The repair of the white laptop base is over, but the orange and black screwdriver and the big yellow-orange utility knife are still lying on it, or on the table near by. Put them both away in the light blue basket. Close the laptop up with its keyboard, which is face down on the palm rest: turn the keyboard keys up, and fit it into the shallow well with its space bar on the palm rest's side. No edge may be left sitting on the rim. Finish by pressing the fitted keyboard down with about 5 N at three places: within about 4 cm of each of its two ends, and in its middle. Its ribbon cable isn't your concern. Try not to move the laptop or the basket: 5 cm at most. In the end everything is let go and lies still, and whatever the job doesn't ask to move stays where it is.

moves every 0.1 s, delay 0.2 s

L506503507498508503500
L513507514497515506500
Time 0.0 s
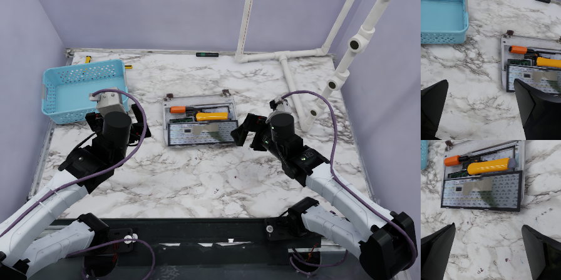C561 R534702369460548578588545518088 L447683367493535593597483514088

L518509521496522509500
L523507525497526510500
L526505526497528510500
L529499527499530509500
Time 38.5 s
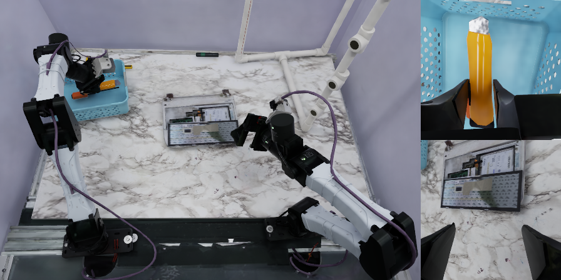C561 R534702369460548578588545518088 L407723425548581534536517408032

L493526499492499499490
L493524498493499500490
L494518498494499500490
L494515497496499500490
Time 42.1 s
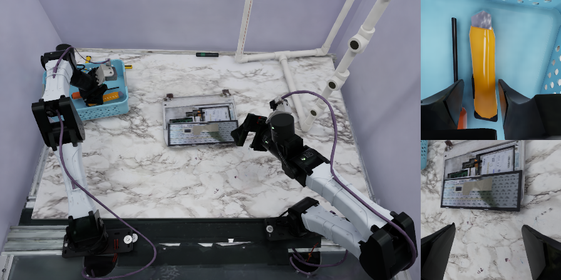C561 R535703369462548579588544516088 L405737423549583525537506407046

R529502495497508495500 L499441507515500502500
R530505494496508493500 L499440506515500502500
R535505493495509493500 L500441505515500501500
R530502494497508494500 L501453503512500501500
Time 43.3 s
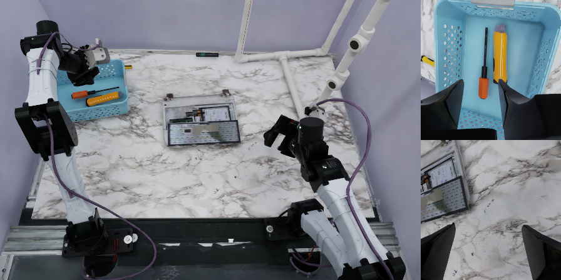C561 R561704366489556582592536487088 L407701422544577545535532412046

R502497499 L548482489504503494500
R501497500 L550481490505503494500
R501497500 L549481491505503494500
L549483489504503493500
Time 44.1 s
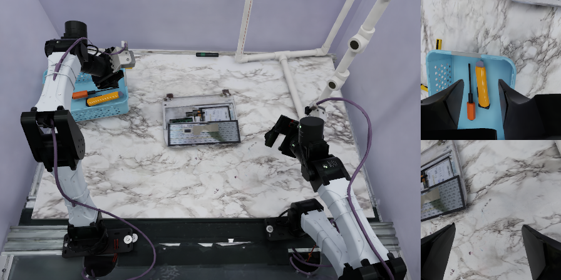C561 R561703366491557582593534487088 L431697415552575541530529409046

L541487490503502494500
L540488490503501495500
L538492491502501495500
L543497488500501496500
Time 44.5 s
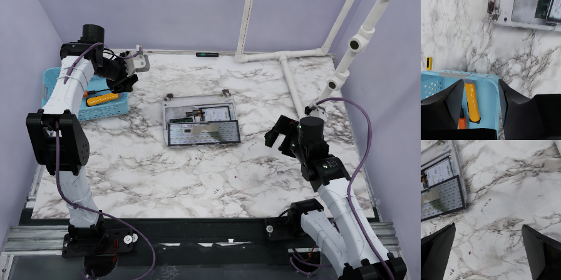C561 R561703366491557582593534487088 L444697411556574537527527407046

L536496491500501496500
L536499491500501497510
L533502490499500498510
L538506488497500499507
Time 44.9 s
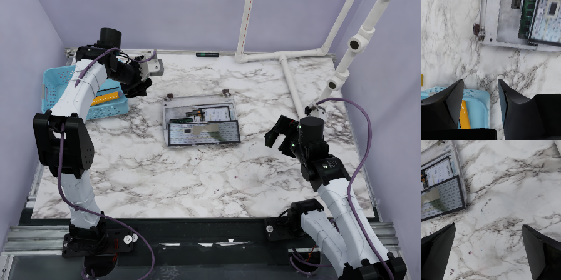C561 R561703366491557582593534487088 L456699407559574532524522405048

L532503490
L533506491498500499508
L531513492496499499508
L535520490494500500506
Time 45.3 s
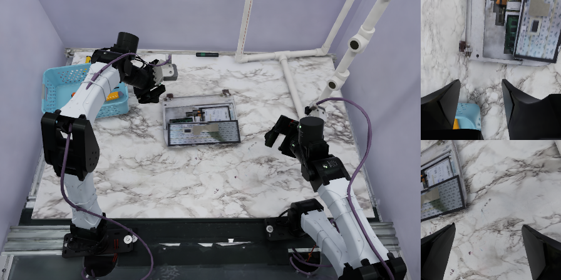C561 R561703366491557582593534487088 L466701403560575527521518404057

L531520492494500500500
L533525491493500501508
L532527492492500501508
L536527491492500501506
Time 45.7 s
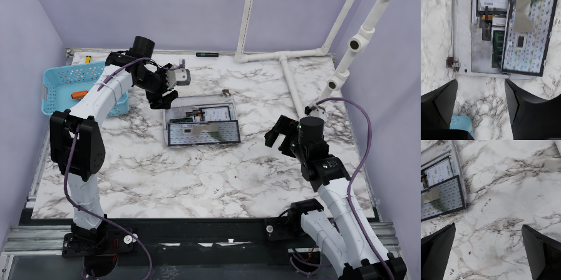C561 R561703366491557582593534487088 L475705399560577521518512402065

L531521494494500500500
L533518495495500500508
L535514497496499500508
L538514497496500500506
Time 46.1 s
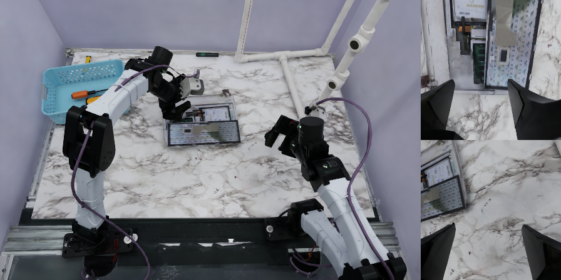C561 R561703366491557582593534487088 L484714394558580511515502401073

L535513496496500499500
L530514495495500500509
L524511497496499500509
L522508499497499499506
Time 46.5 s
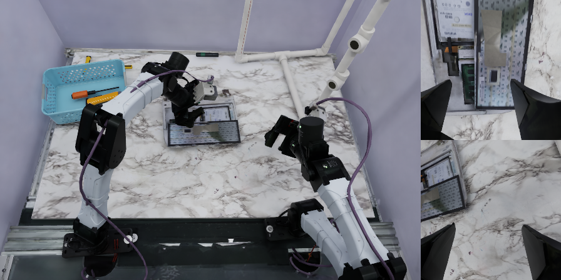C561 R561703366491557582593534487088 L493719392558581505513497401081

L521508497497499499500
L518507496497499500500
L516506497
L515504497498499499500
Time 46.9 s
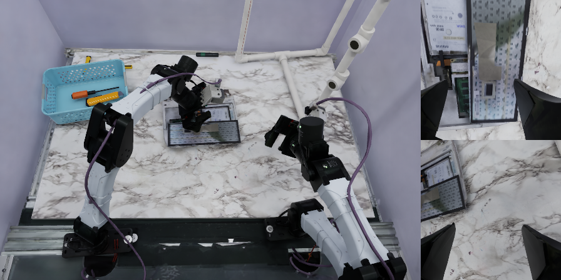C561 R561703366491557582593534487088 L498722391557582502512494401087

L513504498498499499500
L514504499
L514504498498500499500
L512503498
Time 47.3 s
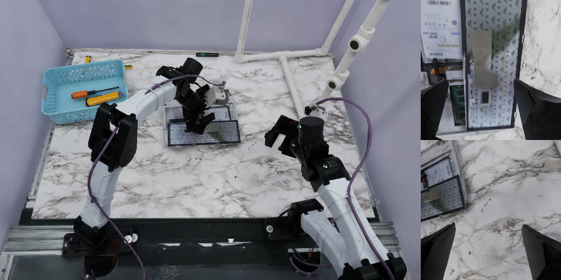C561 R561703366491557582593534487088 L501724391557582501513492401087

L510501499
L508500499
L507499499
L507499499
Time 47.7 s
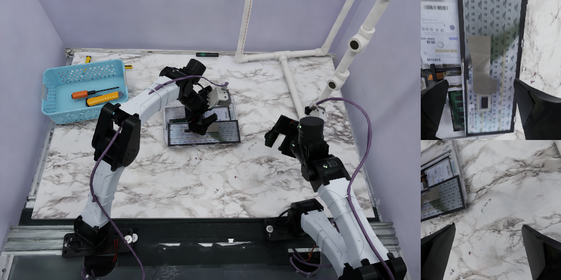C561 R561703366491557582593534487088 L502725390557582499512491401087

L507499500
L505500500
L504500501
L502500502
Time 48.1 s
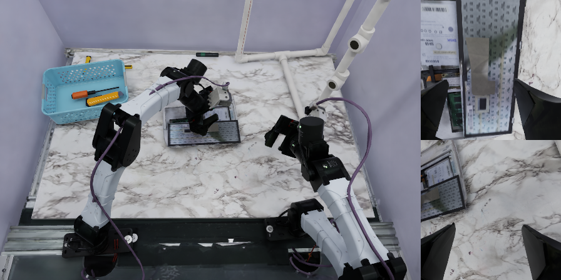C561 R561703366491557582593534487088 L503725390557582499512490401087

L502499502
L502500501
L501499501
hold
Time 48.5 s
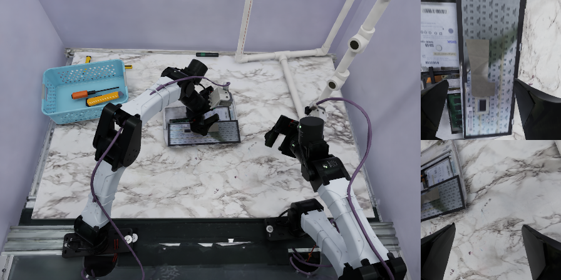C561 R561703366491557582593534487088 L504725390557582499513490401087

hold
hold
hold
L500506499
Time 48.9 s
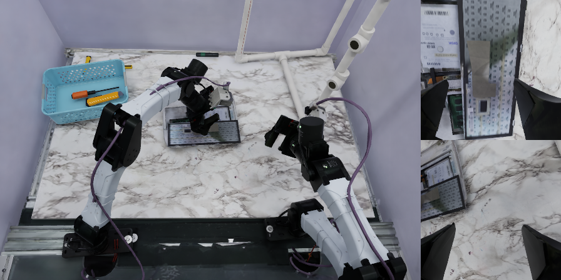C561 R561703366491557582593534487088 L504725390558582499513490401087

L500512499
L500518498500500501500
L498523495
L497525494498500503500
L498524494498500503500
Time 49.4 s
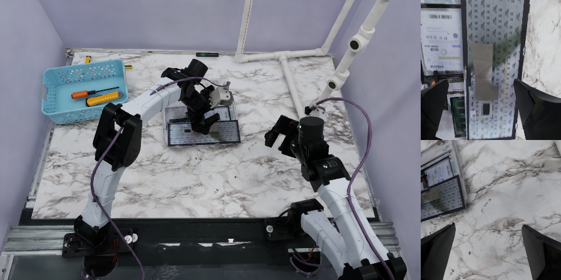C561 R561703366491557582593534487088 L505726391559581501512492401087

L498519496498500502500
L497515495498500502500
L496512495498500503500
L495511495498500503500
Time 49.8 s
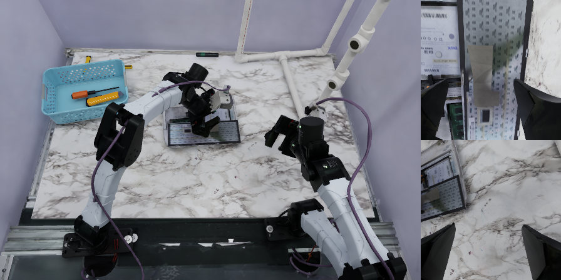C561 R561703366491557582593534487088 L505729391559581500512492401087

L496511490498500503500
L496511485498500503500
L497509482498500503500
L499502482
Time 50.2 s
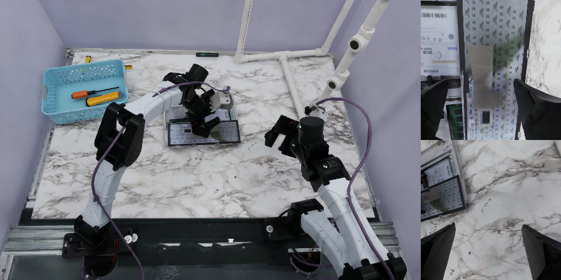C561 R561703366491557582593534487088 L505732389558581499512491401087

L500500500500500500500
L500500500
hold
hold
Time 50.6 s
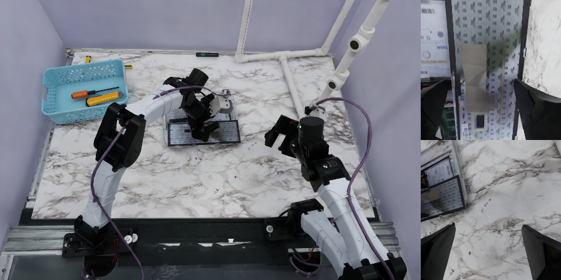C561 R561703366491557582593534487088 L505733388558581499512491401087

hold
hold
hold
hold
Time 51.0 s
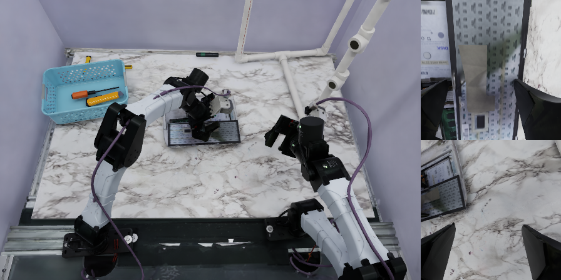C561 R561703366491557582593534487088 L505733389558581499512491401087

hold
hold
L498498499
L496496499
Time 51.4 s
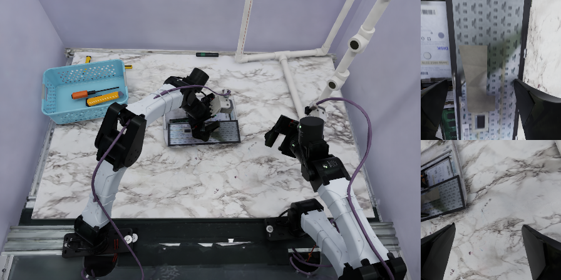C561 R561703366491557582593534487088 L505733389558582499512490401087

L495495499
L494493499500499501500
L494493499
L495493499
L495493500
L495493500
L495493500
L495493500
L496493499
L496493499
L497494499
L498494500
L500495502
L501496504
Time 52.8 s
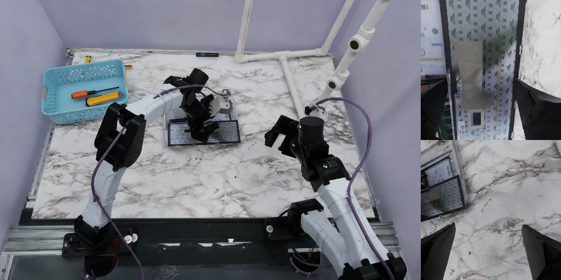C561 R561703366491557582593534487088 L504732387556583497512488401087

L501498503
L500501503
L500502503
L500502503
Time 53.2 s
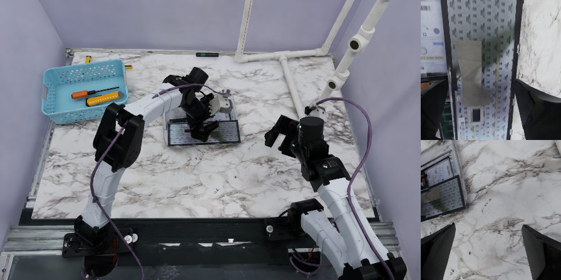C561 R561703366491557582593534487088 L504731387557582497512489401087

L500502502
L500502501
hold
hold
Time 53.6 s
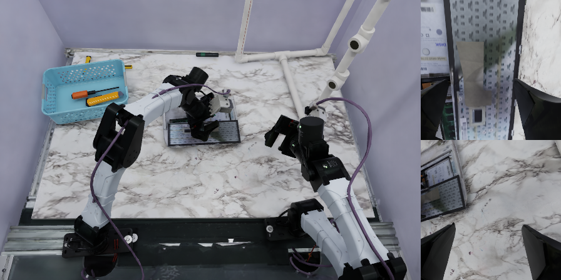C561 R561703366491557582593534487088 L504731388557582498512490401087

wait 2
L500502499
L500503498
L500503498
hold
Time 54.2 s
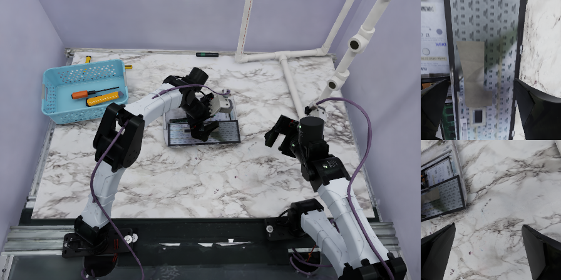C561 R561703366491557582593534487088 L504732388557582499512490401087

L502499496
L502497493
L502497490
L502497490
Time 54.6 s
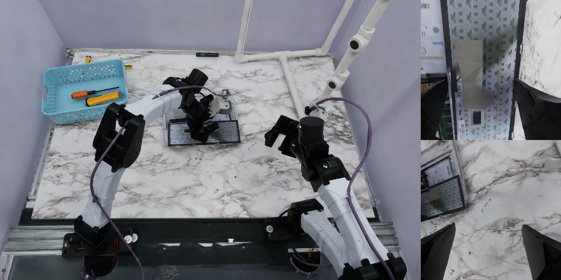C561 R561703366491557582593534487088 L503733387557582498512490401087

L505497489
L506498487
L508498486
L508499485
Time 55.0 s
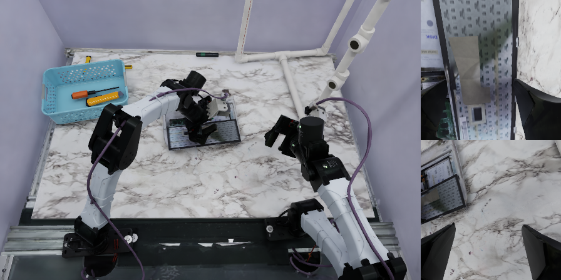C561 R561703366491557582593534487088 L502732385557582500513491401087

L507499488
L506500492
L505491498
L505484502501501500500
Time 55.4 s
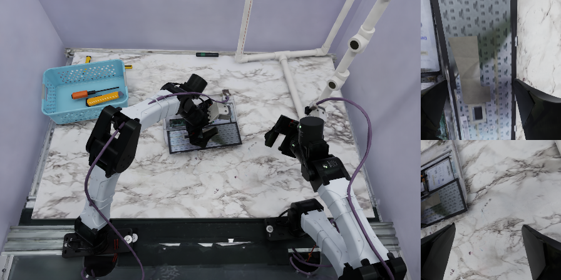C561 R561703366491557582593534487088 L503732382557582500513491401087

L504480502506501500500
L505478503512501500500
L505479502519501500500
L506485500523501500500
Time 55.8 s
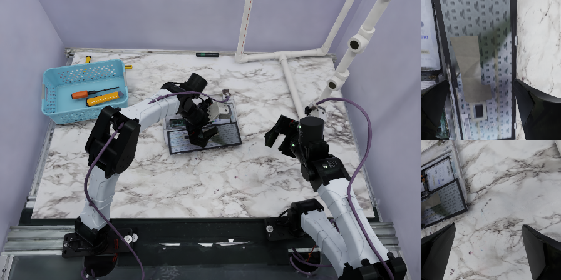C561 R561703366491557582593534487088 L503729382556583503514494401087

L507492502525501501500
L508495507526501500500
L508499511520501500500
L507502512514501500500
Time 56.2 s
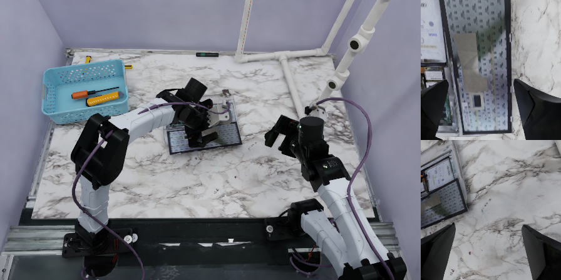C561 R561703366491557582593534487088 L502725379555581518513513402087

L508503512509501500500
L507505508506501501500
L506506503504501501500
L506506501503502501500
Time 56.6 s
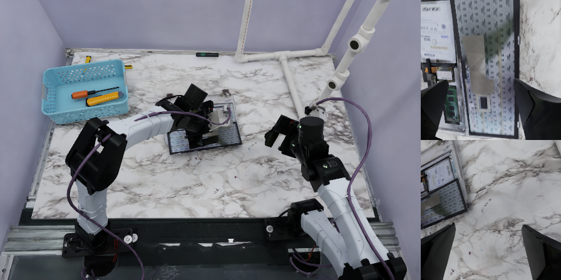C561 R561703366491557582593534487088 L503725382555579527514523404087

L506506500
L506505500
L506505501
L505505500
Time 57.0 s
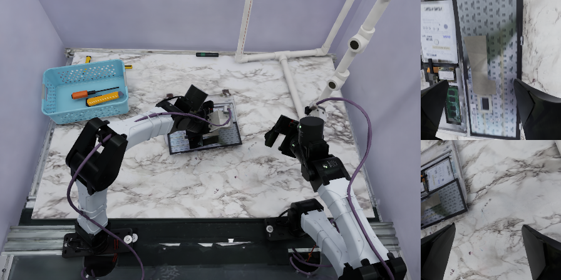C561 R561703366491557582593534487088 L503726382555579528514524404087

L503505500
L501506500
L500507500
L499507500
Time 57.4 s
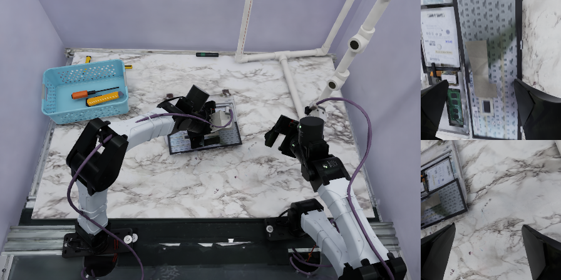C561 R561703366491557582593534487088 L504725382556578529512527404087

L499506500
L499503499
hold
hold
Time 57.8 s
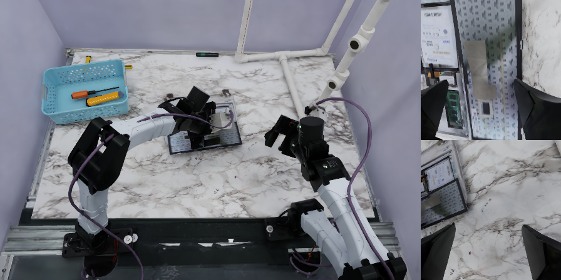C561 R561703366491557582593534487088 L504727382555579528512526404087

hold
L500502500499499500500
L501505500
L501507500498499501500
L501510500
L502511500
L502509500498499500500
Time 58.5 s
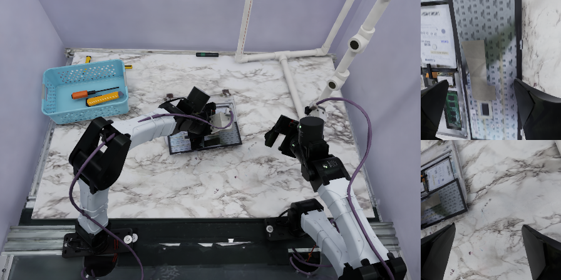C561 R561703366491557582593534487088 L504729382555579527511525404087

L502508500
L502510499
L502510499
L501509498
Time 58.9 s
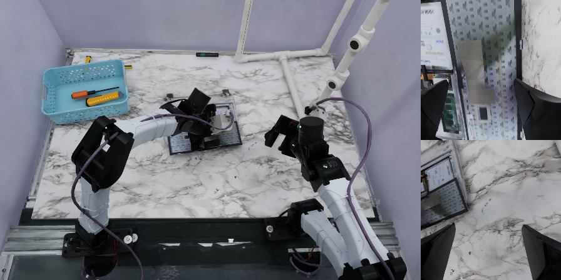C561 R561703366491557582593534487088 L504730382554580527511525404087

L501508498
L500508500
L500509501
L499509503
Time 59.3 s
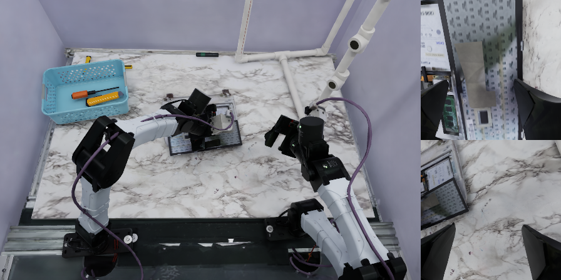C561 R561703366491557582593534487088 L505730382555579527511525404087

L499509505
L498508507
L498505509
L499502509
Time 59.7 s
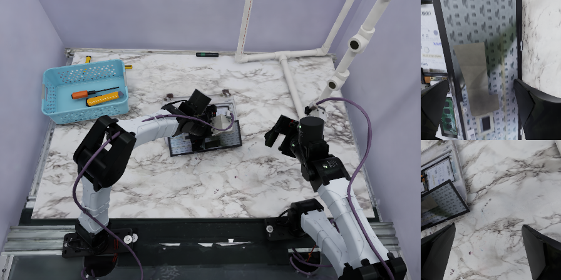C561 R561703366491557582593534487088 L505732382555580525511523403087

L499501509
L499501509
L498500509
L498500510
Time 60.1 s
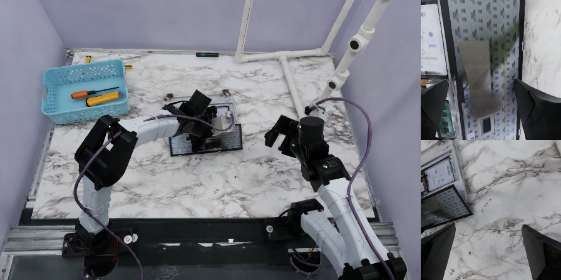C561 R561703366491557582593534487088 L505733382555580524510522403087

L498500510
L498500509
L498499508
L498499508
